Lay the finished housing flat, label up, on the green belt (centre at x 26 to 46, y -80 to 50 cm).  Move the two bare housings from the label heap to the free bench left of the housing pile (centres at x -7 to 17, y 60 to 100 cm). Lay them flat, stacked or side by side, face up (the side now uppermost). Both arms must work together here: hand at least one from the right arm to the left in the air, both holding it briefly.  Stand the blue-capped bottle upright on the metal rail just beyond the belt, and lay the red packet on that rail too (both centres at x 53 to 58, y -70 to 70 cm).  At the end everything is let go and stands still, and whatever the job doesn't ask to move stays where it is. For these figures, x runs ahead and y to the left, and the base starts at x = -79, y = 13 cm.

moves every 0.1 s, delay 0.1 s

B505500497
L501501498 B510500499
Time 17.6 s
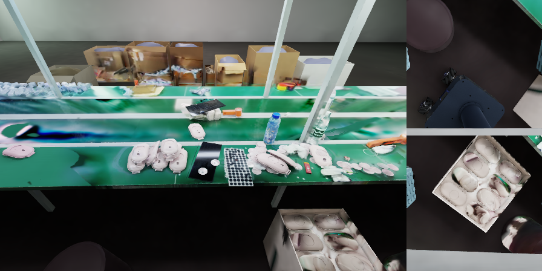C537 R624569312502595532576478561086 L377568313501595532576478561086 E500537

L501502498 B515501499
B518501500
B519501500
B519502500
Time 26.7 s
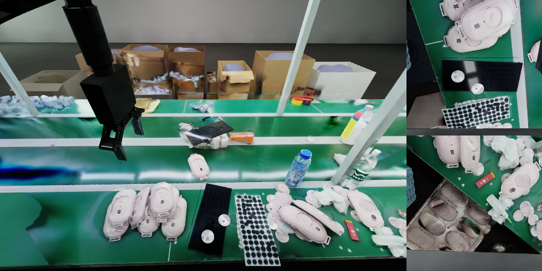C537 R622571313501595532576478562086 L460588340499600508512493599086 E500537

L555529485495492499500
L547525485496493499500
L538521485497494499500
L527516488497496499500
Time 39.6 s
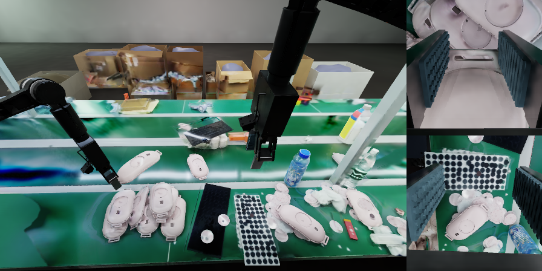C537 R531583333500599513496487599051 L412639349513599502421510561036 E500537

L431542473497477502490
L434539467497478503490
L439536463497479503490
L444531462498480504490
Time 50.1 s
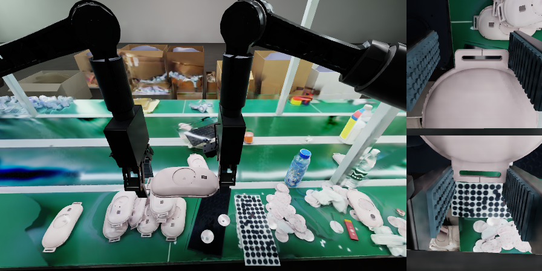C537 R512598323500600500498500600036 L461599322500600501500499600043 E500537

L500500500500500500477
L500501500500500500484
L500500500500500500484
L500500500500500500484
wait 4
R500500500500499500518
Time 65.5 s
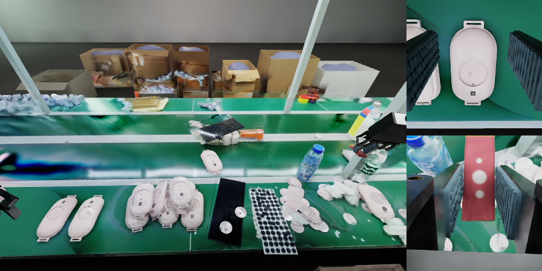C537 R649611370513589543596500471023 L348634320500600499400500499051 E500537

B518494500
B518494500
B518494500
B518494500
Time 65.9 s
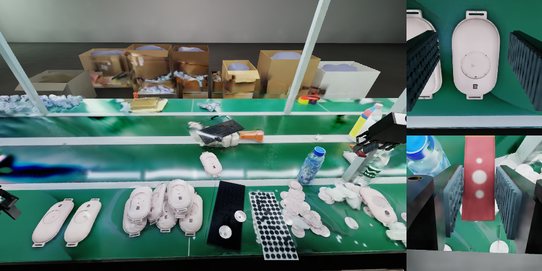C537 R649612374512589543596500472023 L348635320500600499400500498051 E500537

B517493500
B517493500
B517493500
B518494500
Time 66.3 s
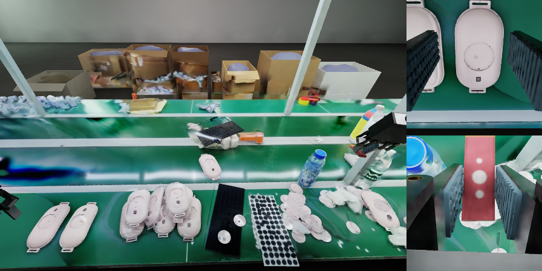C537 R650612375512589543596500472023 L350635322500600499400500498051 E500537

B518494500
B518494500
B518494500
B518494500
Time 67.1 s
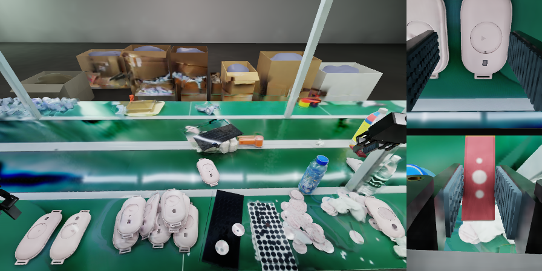C537 R649611375513589543596500471023 L348634323500600499400500498051 E500537

B518494500
B518494500
B518494500
B518493500
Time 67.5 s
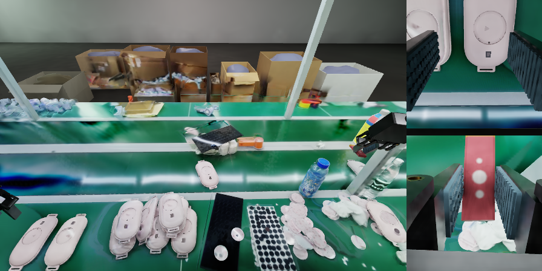C537 R650612376512589543596500473023 L349635321500600499400500497051 E500537

B518494500
B518493500
B518494500
B517494500
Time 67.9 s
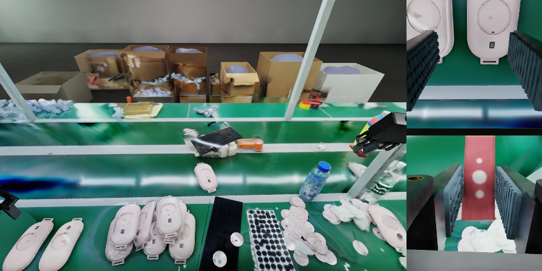C538 R650613375512589543596500472023 L349636321500600499400500498051 E500537

B517494500
B517494500
B518493500
B518493500
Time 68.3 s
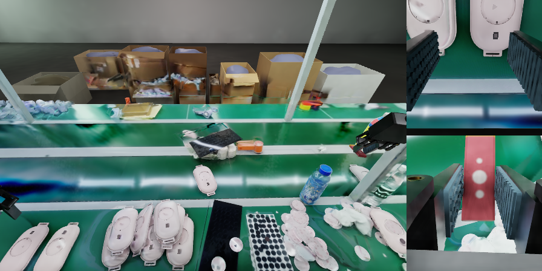C537 R650612376513589543596500472023 L349635323500600499400500498051 E500537

B518493500
B518493500
B518494500
B518494500
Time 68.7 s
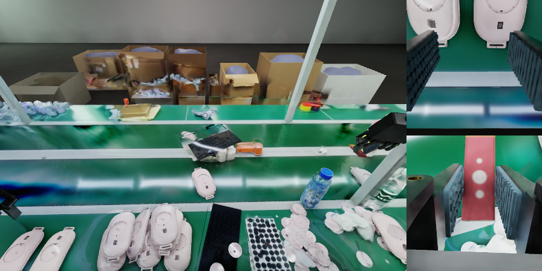C537 R650611377512589543596500472023 L350634323500600499400500498051 E500537

B518494500
B517494500
B517494500
B517494500
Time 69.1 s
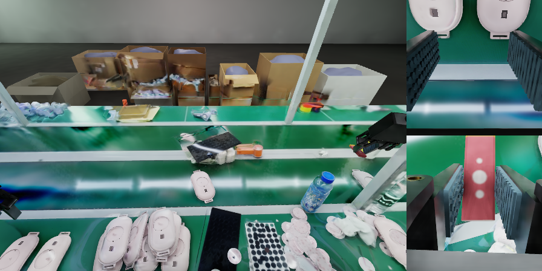C537 R648614373512589543596500473023 L348637316500600499400500497051 E500537

B517493500
B518493500
B518493500
B518494500
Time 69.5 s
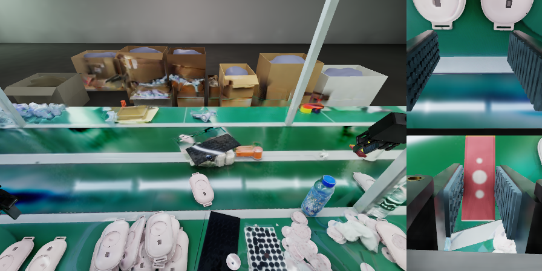C537 R650612375512589543596500472023 L349635320500600499400500497051 E500537

B513495500
B508497500
hold
hold
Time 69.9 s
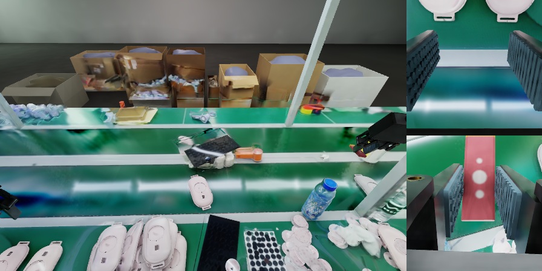C538 R650617368513589543596500471023 L348640318500600499400500499051 E500537

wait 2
R501503506500501499490
R504510521502503497490
R506520541505505495490
R504531558507506494490
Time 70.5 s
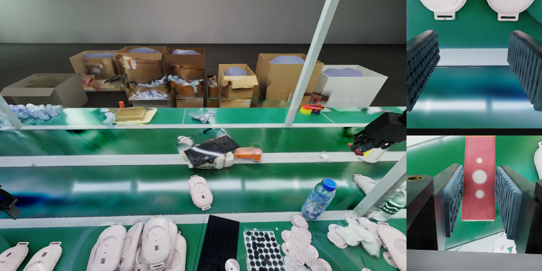C538 R653623379520586546593497464023 L348640319500600499400500500051 E500537

R495542569508505493490
R483552573509503492490
R468561571510499493490
R452568563510496496490
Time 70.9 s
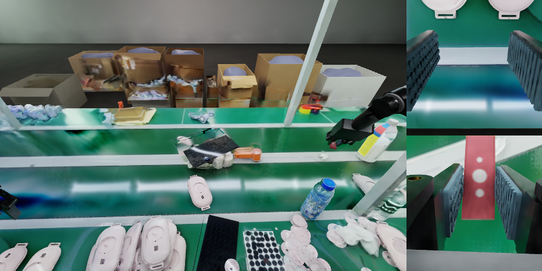C538 R648641407530577556591494459023 L348640318500600499400500499051 E500537

R440571551510494498490
R434569537508493500490
R435562523505492501490
R445548512504493501490
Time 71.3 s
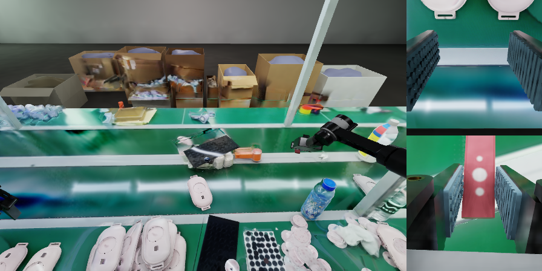C538 R623668424525569567594498466023 L348640318500600499400500499051 E500537

R465529505502496501490
R486512501
R497503500
hold
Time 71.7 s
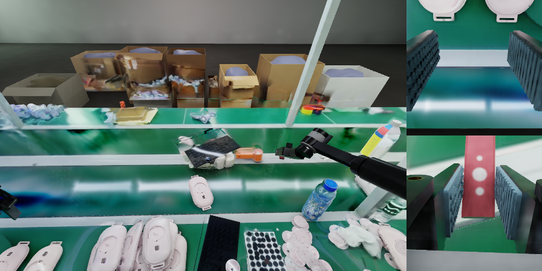C538 R614676425522569569595500470023 L348640318500600499400500499051 E500537

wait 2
R500505500
R500510500
R499512501
R499513500
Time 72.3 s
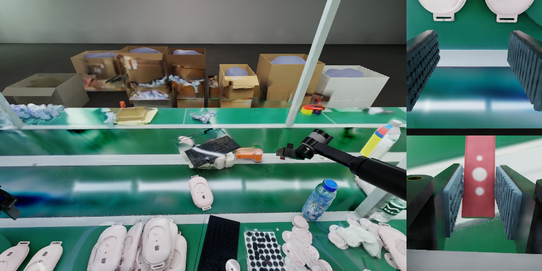C538 R615679426523568569595500469023 L348640318500600499400500499051 E500537

R499513499
R499513499
R500510500
R500507500
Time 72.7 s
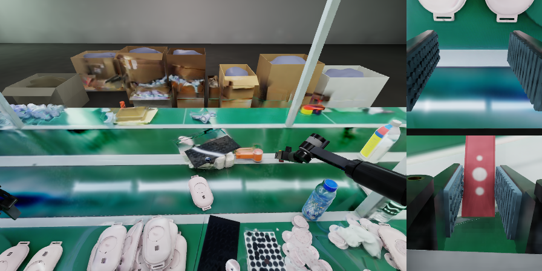C538 R615683426523568569595500469023 L348640318500600499400500499051 E500537

R499504500500500500519
R499501500500500500519
R500500500500500500517
R500501500500500500506
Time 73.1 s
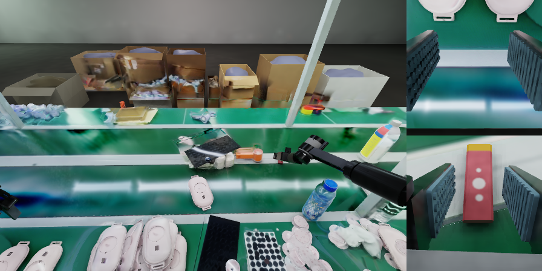C538 R615684426523568569595500469040 L348640318500600499400500499051 E500537

hold
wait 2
R498486496501501500500
R496472493
R491467480503506498510
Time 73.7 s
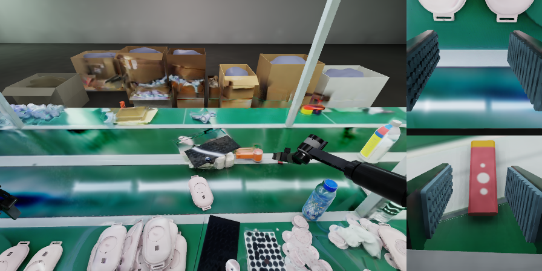C538 R612679424522568570595500469040 L348640318500600499400500499051 E500537

R486469468504511497510
R480470464504511495515
R480471462505512496510
R479471462505512496514
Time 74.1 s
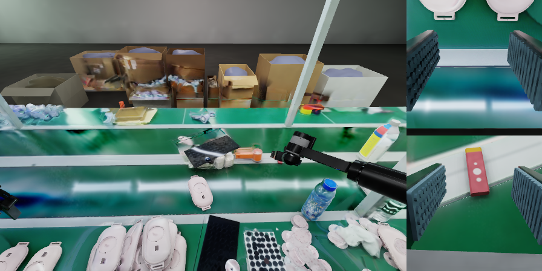C538 R605667409538562568588499452053 L348640318500600499400500499051 E500537

R478471462504512496510
R477471462505511496515
R477471462505511496511
R477471462504512497515
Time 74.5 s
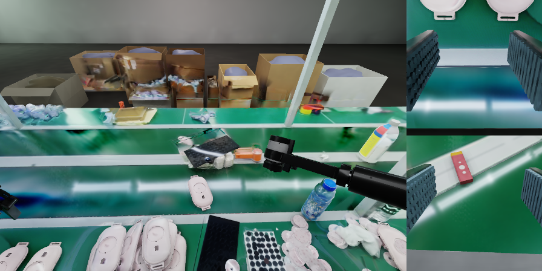C538 R597655392554555564577498436067 L348640318500600499400500499051 E500537

R476471462505512497510
R476471461505512496514
R476472461504512497510
R486484478502506498508
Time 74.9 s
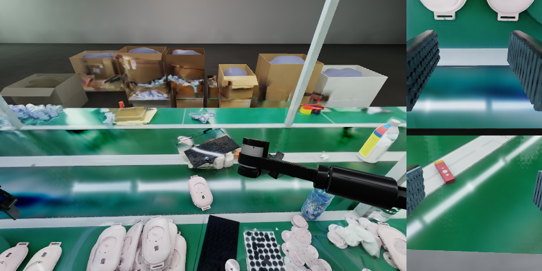C538 R588642376568548556564499423080 L348640318500600499400500499051 E500537

R495496495
hold
hold
hold
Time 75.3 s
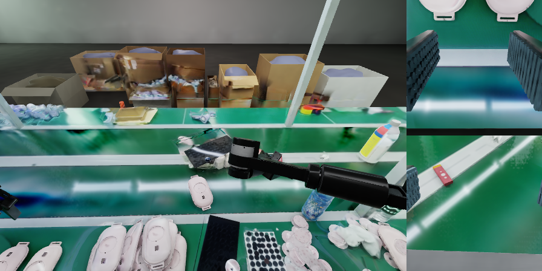C538 R586640375568547556563499423081 L348640318500600499400500499051 E500537

R514513479500505501500
R543537431500516501500
R563548394499522500500
R552534409499517498500
R525513459499508498500
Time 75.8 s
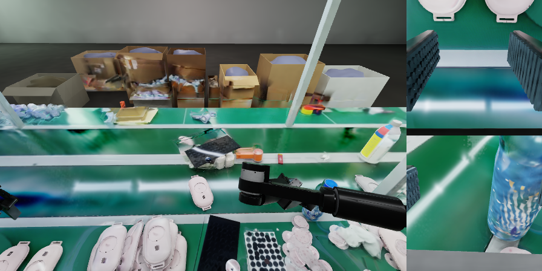C538 R606655341580547537542499409081 L348640319500600499400500499051 E500537

R506503492
hold
hold
hold
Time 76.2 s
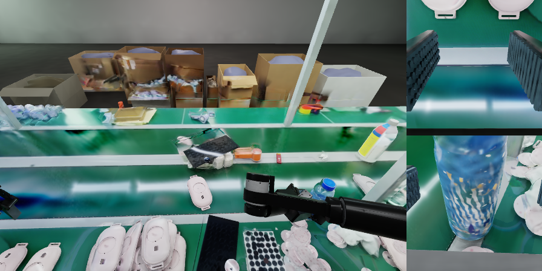C538 R607656339581546535540499408081 L348640318500600499400500499051 E500537

hold
R502504504
R505508508
R504507506
R506506505
R509507506
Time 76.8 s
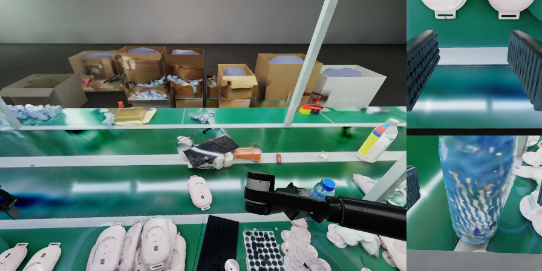C538 R608658342581547536541500409081 L348640318500600499400500499051 E500537

R507505504
R508505503
R510507505
R508505504
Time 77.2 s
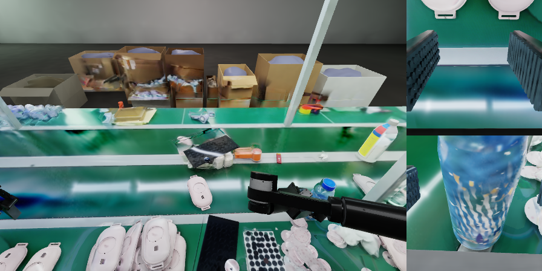C538 R612660344581547536541500409081 L348640318500600499400500499051 E500537

R508505503
R511506505
R509505504
R508505503
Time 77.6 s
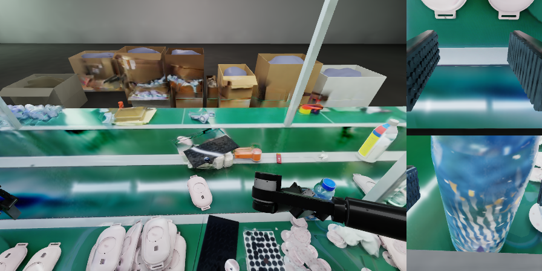C538 R615662345581547536540500409081 L348640318500600499400500499051 E500537

R510507504
R509505504
R504502501500500500468
R500501500500500500468
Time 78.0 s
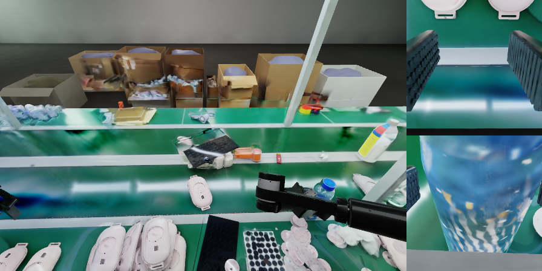C538 R619664347581547536540500409076 L348640318500600499400500499051 E500537

R500500500500500500475
R500500500500500500483
R500501500500500500483
R499501500500500501483
R501488503499499501490
R502475506499498501490
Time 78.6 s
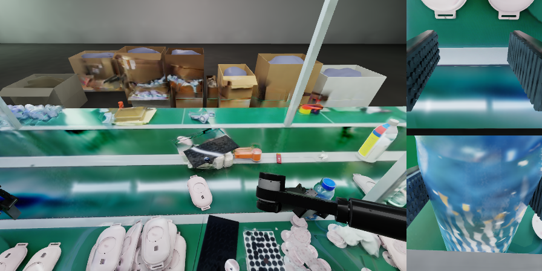C538 R618663346580548536541499409067 L348640318500600499400500499051 E500537

R505470519498494504490
R509471531496490507490
R512472537495488509490
R513472537495488509490
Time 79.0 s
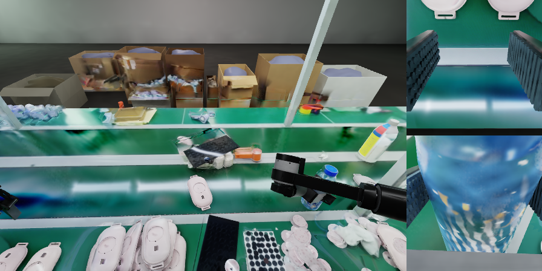C538 R621652357570558543554497416067 L348640318500600499400500499051 E500537

R509482522498494505490
R504493506
hold
hold
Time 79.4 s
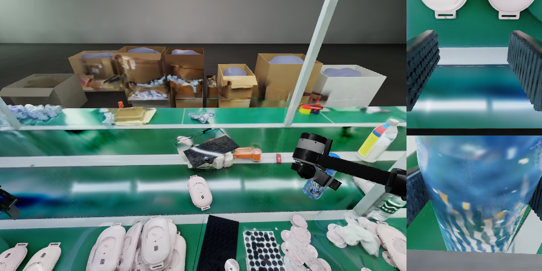C538 R624648362565562545558498419067 L348640318500600499400500499051 E500537

hold
R501501505
R502505516501498500490
R503509530502496501490
R505512543502495501490
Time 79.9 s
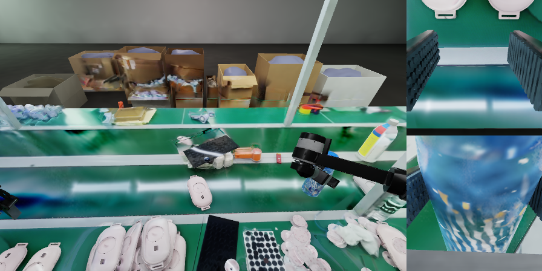C538 R624650369563561548560500420067 L348640318500600499400500499051 E500537

R508513554502494501490
R510514561503492501490
R514513564504491500490
R518511565504491498490
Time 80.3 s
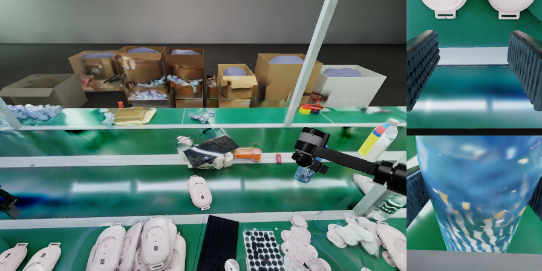C538 R629655394557560557569504428067 L348640318500600499400500499051 E500537

R521509563504491497490
R523506558504490497490
R524504551504490496490
R524502544503491495490
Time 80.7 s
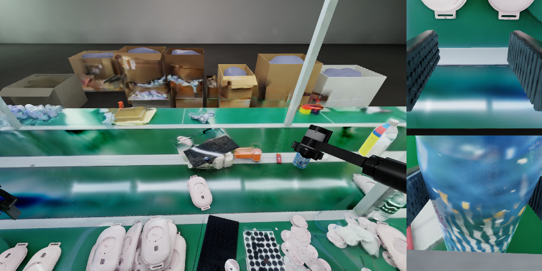C538 R640658419550553568579504439067 L348640318500600499400500499051 E500537

R520502536502492495490
R517501527502493496490
R512500519502494497490
R508500510501497498490
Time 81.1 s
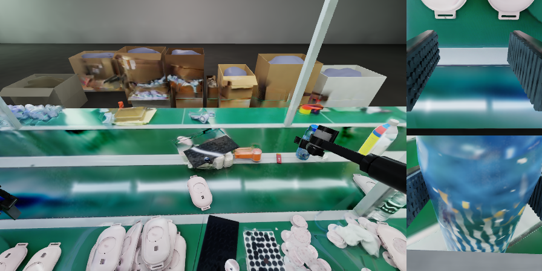C538 R647658431546548575585500447067 L348640318500600499400500499051 E500537

R503500504
hold
hold
hold
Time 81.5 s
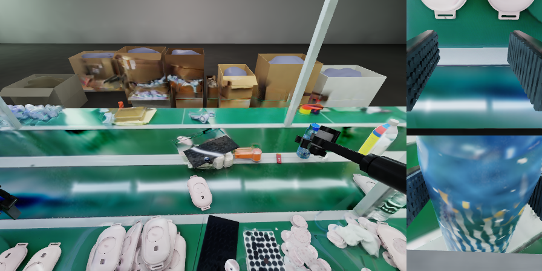C538 R648658432546548575585500448067 L348640318500600499400500499051 E500537

hold
R500506500
R500511500
R500514499
R499514500
R500510500
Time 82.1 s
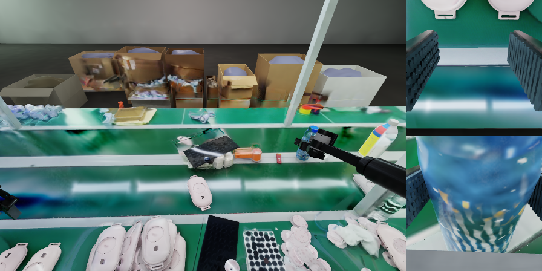C538 R648663432546547575585499448067 L348640318500600499400500499051 E500537

R499506500
R500504500
R500504500
R500502500500500500518
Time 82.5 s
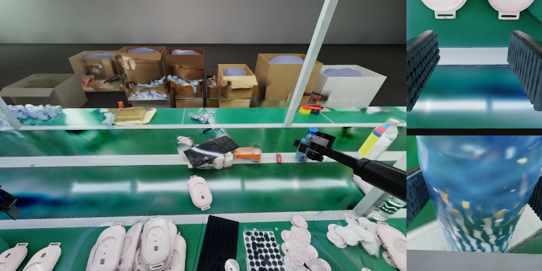C538 R648665432546548575586499448067 L348640318500600499400500499051 E500537

R500501500500500500518
R500500500500500500517
R500501500500500500508
hold
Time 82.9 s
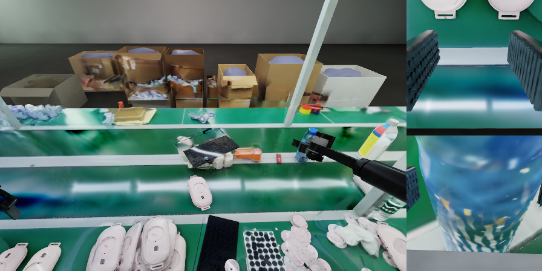C538 R648665432546547575586499448082 L348640318500600499400500499051 E500537

hold
hold
R493491488
R486483476
R488478471
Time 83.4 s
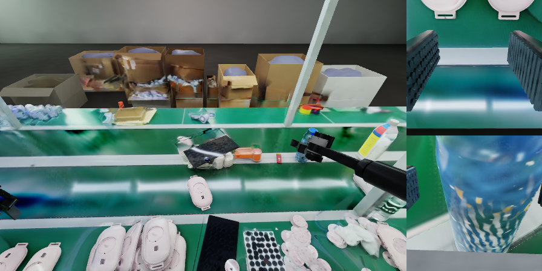C538 R643662428545548576586500449082 L348640318500600499400500499051 E500537

R488478471
R489476467496497497500
R490475462492495495500
R493473459491495494493
